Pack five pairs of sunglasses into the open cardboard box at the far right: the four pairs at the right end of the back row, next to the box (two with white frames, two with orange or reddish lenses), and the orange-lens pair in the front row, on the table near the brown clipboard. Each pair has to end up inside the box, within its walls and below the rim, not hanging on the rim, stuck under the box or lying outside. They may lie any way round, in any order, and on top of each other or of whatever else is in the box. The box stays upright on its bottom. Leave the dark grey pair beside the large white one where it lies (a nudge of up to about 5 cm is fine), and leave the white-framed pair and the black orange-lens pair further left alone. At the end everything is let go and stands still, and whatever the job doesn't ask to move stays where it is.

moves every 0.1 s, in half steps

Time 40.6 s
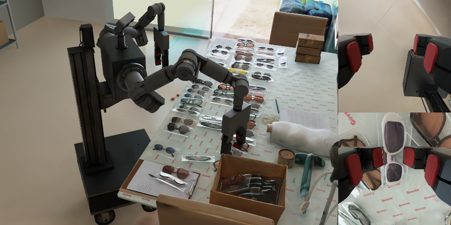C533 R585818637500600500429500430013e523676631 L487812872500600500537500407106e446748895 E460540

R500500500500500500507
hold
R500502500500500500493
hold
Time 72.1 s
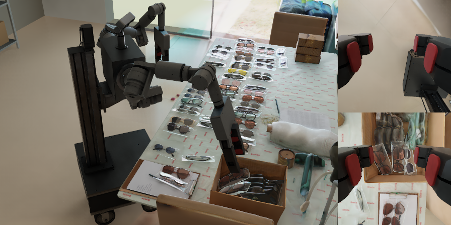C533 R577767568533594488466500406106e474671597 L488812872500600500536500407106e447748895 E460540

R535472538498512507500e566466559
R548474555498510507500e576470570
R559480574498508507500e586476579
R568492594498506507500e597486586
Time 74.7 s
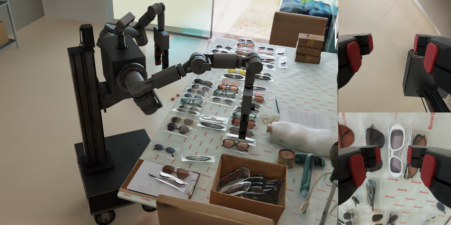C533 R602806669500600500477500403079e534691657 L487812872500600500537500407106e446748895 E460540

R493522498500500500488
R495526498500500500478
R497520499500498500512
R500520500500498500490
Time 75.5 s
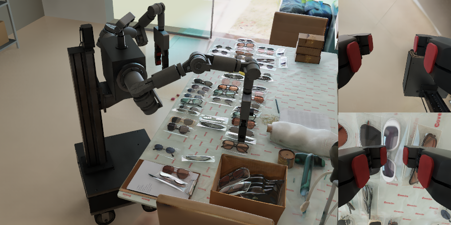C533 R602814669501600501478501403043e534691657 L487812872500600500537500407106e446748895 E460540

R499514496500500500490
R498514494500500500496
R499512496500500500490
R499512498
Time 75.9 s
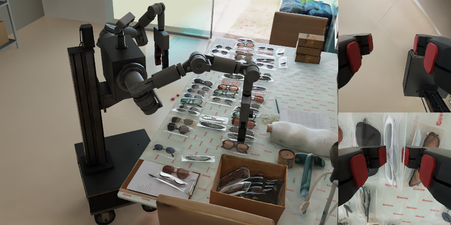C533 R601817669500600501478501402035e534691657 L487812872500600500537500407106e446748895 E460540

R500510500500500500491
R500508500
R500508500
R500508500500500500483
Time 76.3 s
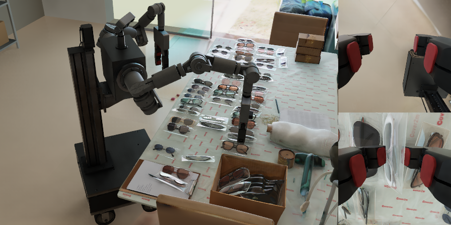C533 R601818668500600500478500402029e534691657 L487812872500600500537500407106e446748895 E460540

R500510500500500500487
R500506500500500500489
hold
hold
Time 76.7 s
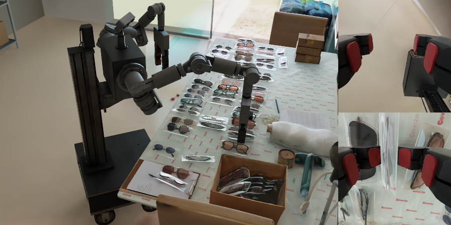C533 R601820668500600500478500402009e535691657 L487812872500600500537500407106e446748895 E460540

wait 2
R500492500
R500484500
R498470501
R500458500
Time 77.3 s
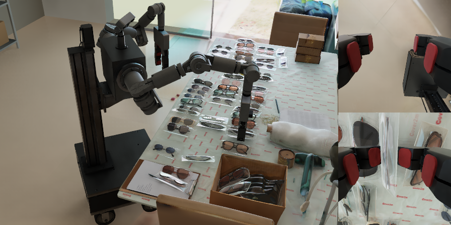C533 R601817668500600500478500402009e534691657 L487812872500600500537500407106e446748895 E460540

R500440500
R499424498
R500418494492502488497
R498422488484502478497
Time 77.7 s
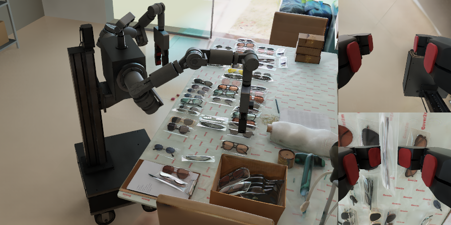C533 R601800666505600496477497403009e527683658 L487812872500600500537500407106e446748895 E460540

R497420480482500474497
R498422471484502474497
R499438467482502474497
R498452471482502474497
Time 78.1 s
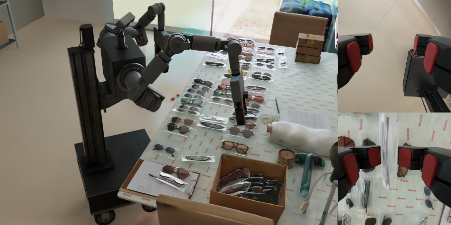C533 R600786661523596484474490404009e509669665 L487812872500600500537500407106e446748895 E460540

R498474484490500484497
R502490495498500494497
hold
hold
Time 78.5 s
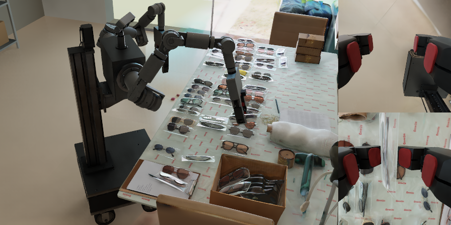C533 R600784660527594482474489404009e502666666 L488812872500600500536500407106e446748895 E460540

hold
R506486481499500498497e497496492
R521450429497500492497e491484463
R533408361494502489497e481472424
R527380297493504486497e471466389
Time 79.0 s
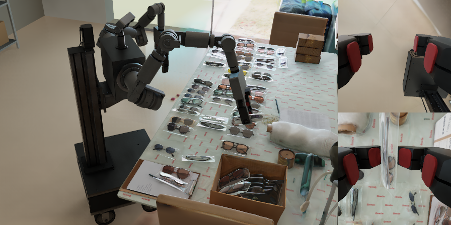C533 R604771640532592479473488405009e499663656 L487812872500600500537500407106e446748895 E460540

R503380251493506487497e453468362
R472402230495506491497e444480344
R438442229496504495497e436498338
R416486252500502500497e433518341
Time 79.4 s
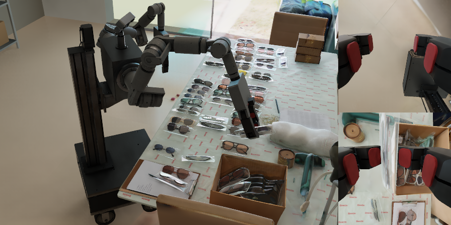C533 R596754585537589474469485406009e488660626 L487812872500600500537500407106e446748895 E460540

R408524291502500506497e442534355
R413548340505498507497e453544381
R431554391505496507497e464540413
R460538442504496505497e479528448
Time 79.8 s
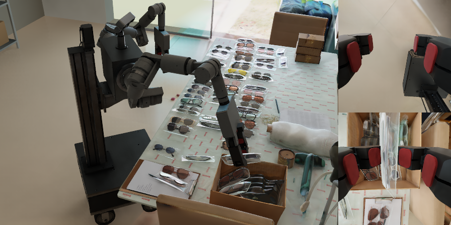C533 R579763554532592476471486405008e479667603 L488812872500600500536500407106e447748895 E460540

R484518480e493512479
R497504497
hold
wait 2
R498516494500502500497e497502497
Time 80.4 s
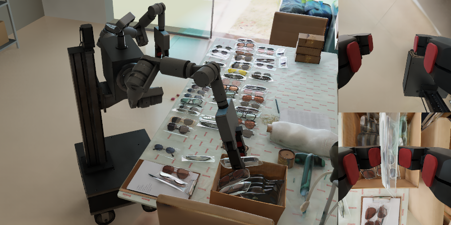C533 R578764552532592477472486405008e478669600 L488812872500600500536500407106e447748895 E460540

R491556480498504501497e491510486
R483602470496504501497e485520471
R479632478e484526461
R485634501e486530460
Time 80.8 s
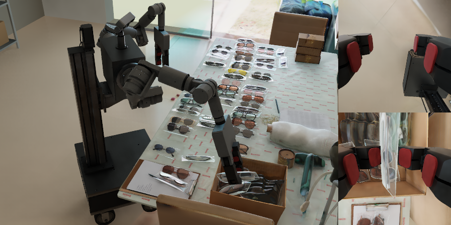C533 R576782549531592475470485406008e476672596 L488812872500600500536500407106e447748895 E460540

R492612520504498499497e490526467
R497570520503496497497e493518479
R499528509e495508491
R503504501
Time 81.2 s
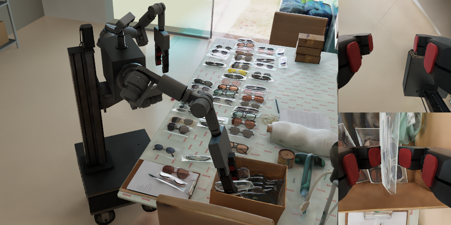C533 R574799552532592477471487405008e474676591 L488812872500600500536500407106e447748895 E460540

hold
hold
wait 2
R502512499
R503522501
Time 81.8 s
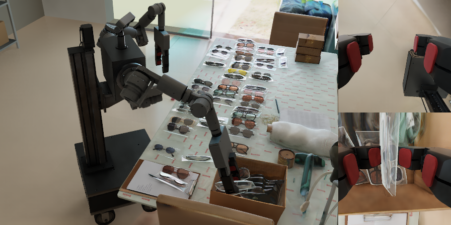C533 R575799552533592477471486405008e474676591 L488812872500600500536500407106e447748895 E460540

R502520499
R498520501
R498516501
R498516501
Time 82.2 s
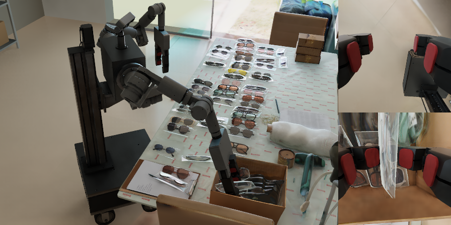C533 R576802552533591477471487405003e475676590 L488812872500600500536500407106e447748895 E460540

R498508501501500502532
R498502501501500502533
R498496501499500503540
R500500500500500500516
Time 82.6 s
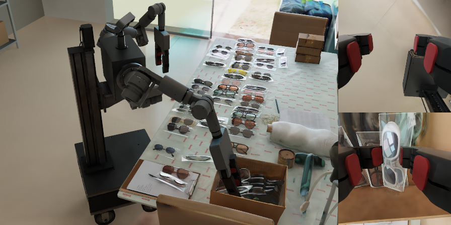C533 R576801551533591476470486406040e475676591 L488812872500600500536500407106e447748895 E460540

R500500500500500500508
R492494503501500502506
R489486504
R491488505
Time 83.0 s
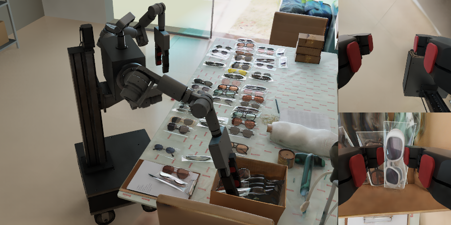C533 R574799551532592476470486406051e474676591 L488812872500600500536500407106e447748895 E460540

R497494503
hold
hold
hold
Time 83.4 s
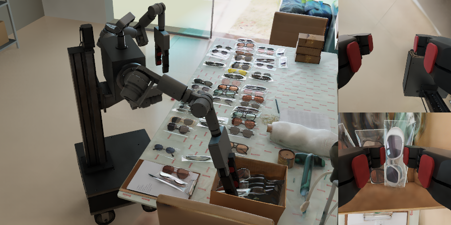C533 R574799552532592476471486405051e474675591 L488812872500600500536500407106e447748895 E460540

hold
hold
hold
hold
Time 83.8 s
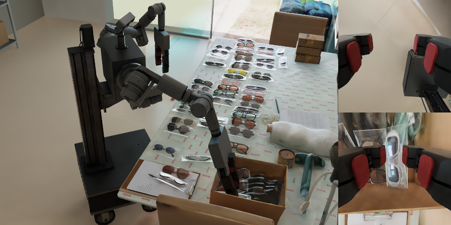C533 R574799552532592477471486405049e474675591 L488812872500600500536500407106e447748895 E460540

hold
hold
hold
hold
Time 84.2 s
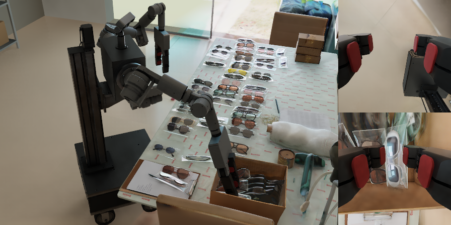C533 R574799552532592477471486405051e474675591 L488812872500600500536500407106e447748895 E460540

hold
hold
hold
hold
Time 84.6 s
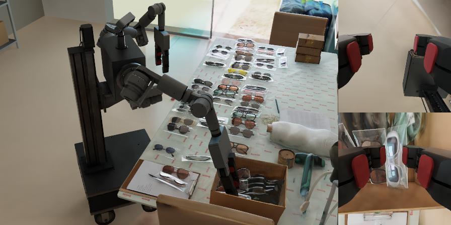C533 R574799552532592477471486405050e474675591 L488812872500600500536500407106e447748895 E460540

hold
hold
hold
hold
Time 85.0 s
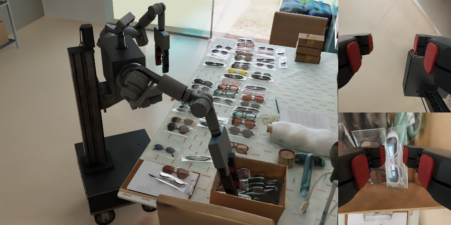C533 R574799552532592477471486405051e474675591 L488812872500600500536500407106e447748895 E460540

hold
hold
hold
hold
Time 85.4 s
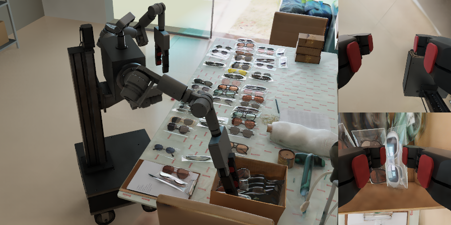C533 R574799552532592477471486405050e474675591 L488812872500600500536500407106e447748895 E460540

hold
hold
hold
hold
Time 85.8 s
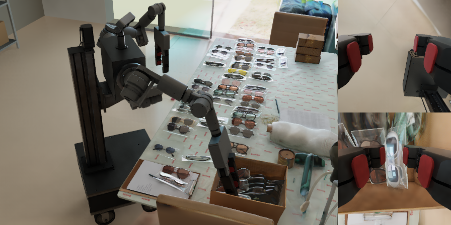C533 R574799552532592477471486405051e474675591 L488812872500600500536500407106e447748895 E460540

hold
hold
hold
hold
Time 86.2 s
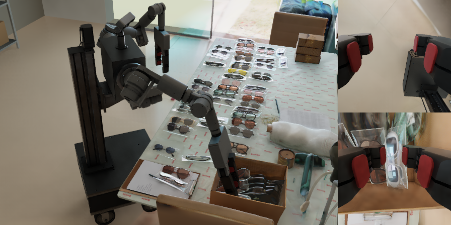C533 R574799552532592477471486405050e474675591 L488812872500600500536500407106e447748895 E460540

hold
hold
hold
hold
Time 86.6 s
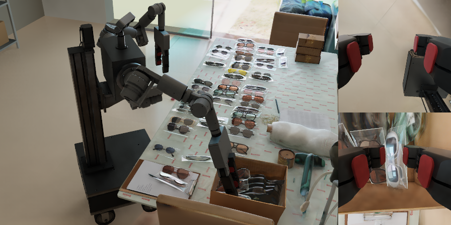C533 R574799552532592477471486405051e474675591 L488812872500600500536500407106e447748895 E460540

hold
hold
hold
hold
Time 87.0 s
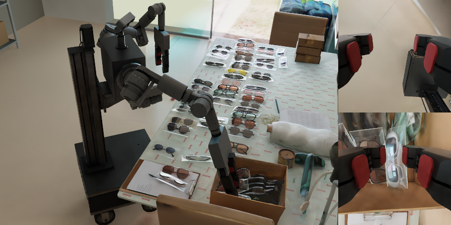C533 R574799552532592477471486405050e474675591 L488812872500600500536500407106e447748895 E460540

hold
hold
hold
R498486501500500500513
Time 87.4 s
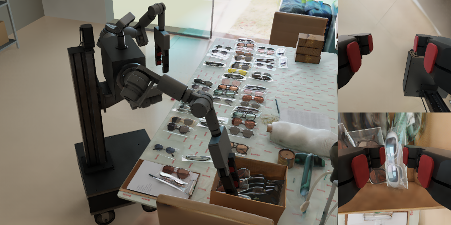C533 R573799552531592477471486405055e474675592 L488812872500600500536500407106e447748895 E460540

R496470501500500500511
R495454504500500500513
R495446504499500498508
R493430505499500498519
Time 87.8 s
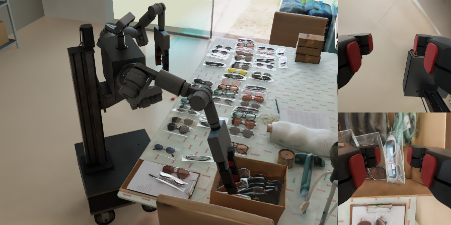C533 R572791553532592477471486405074e472674593 L488812872500600500536500407106e447748895 E460540

R492418507500498500516
R500422523500498500521
R505434538500500500514
R509438548
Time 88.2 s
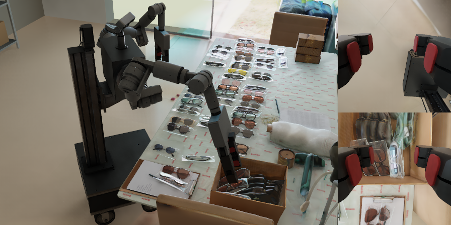C533 R573774558532592477471486405106e470669600 L488812872500600500536500407106e447748895 E460540

R508442550
R507450542
R506460534
R502480518
